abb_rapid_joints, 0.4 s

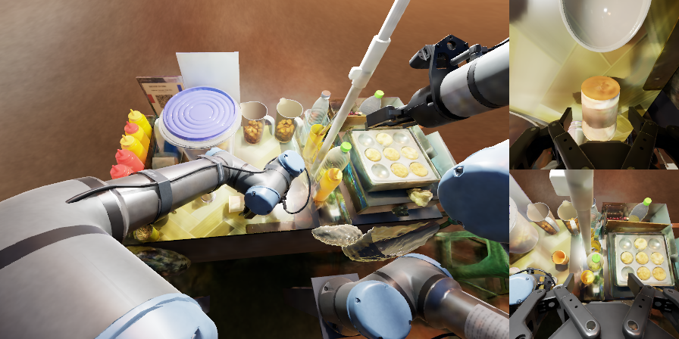R joints -72 -55 -113 -77 81 15, 377 -361 400, 45 -2 -89, 0 -100 2, 88. L joints -127 -111 -111 -66 112 48, 349 -1 32, 0 48 -88, -100 0 0, 88. Camera 73 -6 752, 50 -8 -86, -9 -100 3
T_ROB_R: MoveAbsJ [-71.8,-54.8,-113.0,-76.6,81.0,15.1], vmax, fine, tool0;
T_ROB_R: g_MoveTo 87.6;
T_ROB_L: MoveAbsJ [-126.8,-111.3,-111.3,-65.7,112.5,48.3], vmax, fine, tool0;
T_ROB_L: g_MoveTo 87.6;

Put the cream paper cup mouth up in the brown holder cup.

T_ROB_L: MoveAbsJ [-118.1,-102.8,-122.6,-50.1,99.9,60.3], vmax, fine, tool0;
T_ROB_L: g_MoveTo 87.3;
